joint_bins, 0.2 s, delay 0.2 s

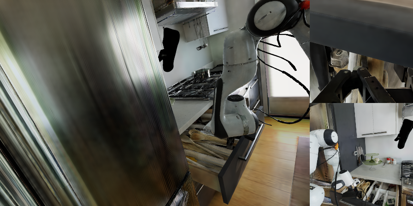R joints 10 22 2 -153 63 199 -60, 419 -59 -122, 25 -23 -94, -10 96 -27, 43. Camera 85 684 473, 73 -62 -29, -69 -67 -29

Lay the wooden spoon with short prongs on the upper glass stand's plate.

128 128 128 128 130 128 128 0
